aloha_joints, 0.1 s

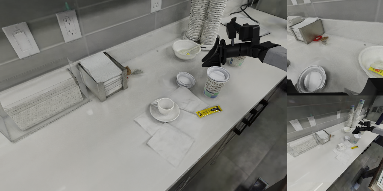R joints -14 148 140 -20 -51 -13, 653 -32 79, 73 62 -30, 60 -78 -15, 47. Camera 303 622 592, 52 -43 -74, -62 -78 2
[-0.241, 2.581, 2.448, -0.349, -0.883, -0.228, 0.63]

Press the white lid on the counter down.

[-0.256, 2.552, 2.415, -0.351, -0.930, -0.237, 0.63]
